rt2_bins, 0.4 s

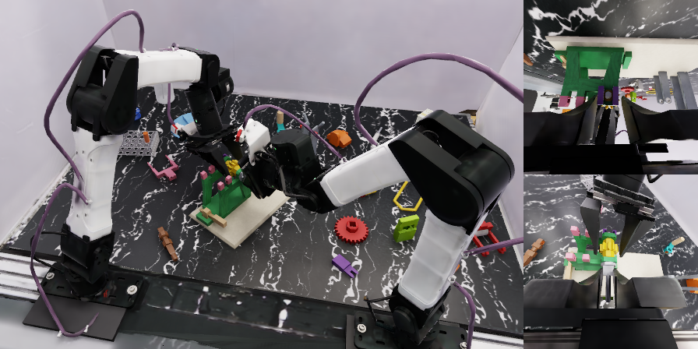R 267 44 107, 53 76 -37, 84 -50 20, 20. L 297 89 104, -25 -31 -92, 86 -52 -5, 48. Camera -351 -97 716, 71 13 -69, 18 -98 0

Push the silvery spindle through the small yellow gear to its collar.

0 128 128 128 128 128 128 255 127 126 128 128 128 128 102
